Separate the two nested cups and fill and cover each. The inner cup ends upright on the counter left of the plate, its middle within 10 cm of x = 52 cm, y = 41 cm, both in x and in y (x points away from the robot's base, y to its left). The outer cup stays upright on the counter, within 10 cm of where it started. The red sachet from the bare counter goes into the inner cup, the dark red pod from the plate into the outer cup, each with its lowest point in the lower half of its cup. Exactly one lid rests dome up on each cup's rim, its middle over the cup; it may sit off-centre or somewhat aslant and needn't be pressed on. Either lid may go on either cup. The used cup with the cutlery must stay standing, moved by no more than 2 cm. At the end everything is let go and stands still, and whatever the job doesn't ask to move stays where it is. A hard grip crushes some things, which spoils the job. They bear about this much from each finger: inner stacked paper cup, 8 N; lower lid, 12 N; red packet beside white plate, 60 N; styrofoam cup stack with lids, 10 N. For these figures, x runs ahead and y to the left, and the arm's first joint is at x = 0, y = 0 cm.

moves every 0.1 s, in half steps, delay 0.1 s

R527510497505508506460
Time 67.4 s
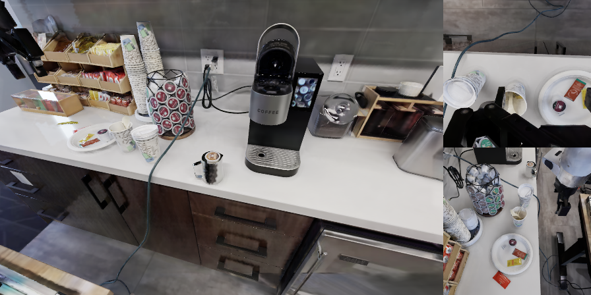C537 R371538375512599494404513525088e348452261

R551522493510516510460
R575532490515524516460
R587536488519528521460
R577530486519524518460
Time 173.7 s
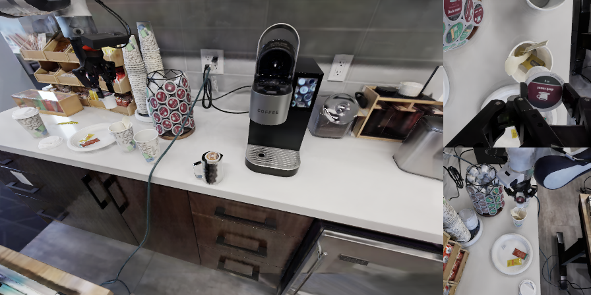C537 R400559402503600498468499405044e362454297

R574496465505494509490
R573496467505494509490
R573500467505494509490
R573504467505494506490
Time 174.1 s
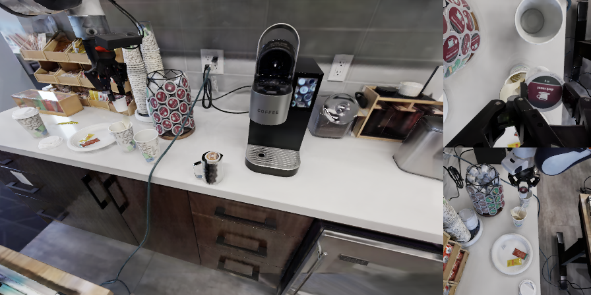C537 R412559396503600497468498405044e363453295

R569508471505494506490
R563526477505494506490
R557542482507494507490
R546546493508494506490
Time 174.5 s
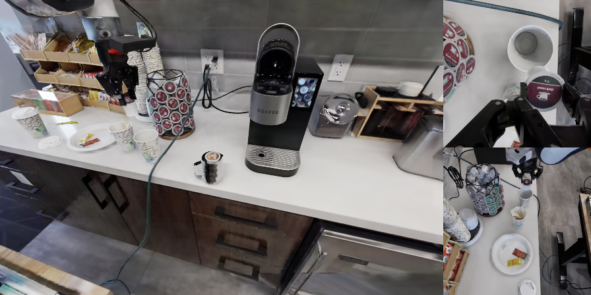C537 R424561388502600496468497405044e365453294

R532556505508494506490
R521560514508496506490
R513558517507496505490
R511550520507496505490
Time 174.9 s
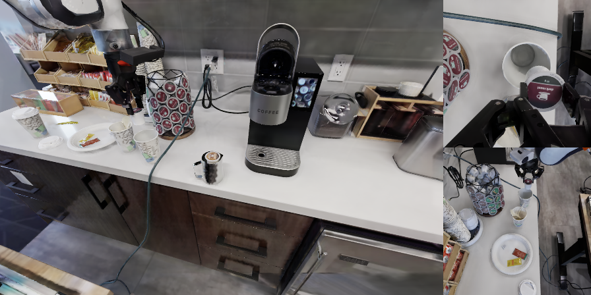C537 R428567386502600497468497405044e367454295

R511542520507494505490
R511536520508494503490
R511532520508494503490
R509530522508496503490
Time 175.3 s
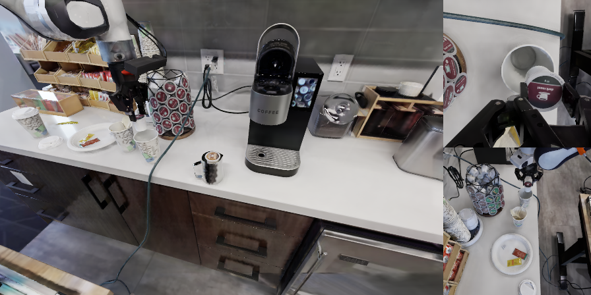C537 R428572386501600497468497405044e369455297

R508530520507496505490
R508530520507496505490
R508526520507496505490
R509520522507496502490
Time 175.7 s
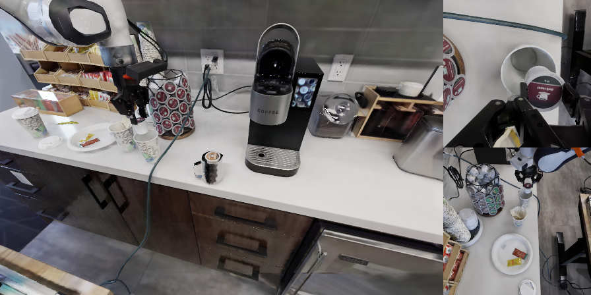C537 R428575386501600497469497405044e370455298

R509516522507496502490
R508512520507496502490
R509510519506496503490
R509510519506496503490
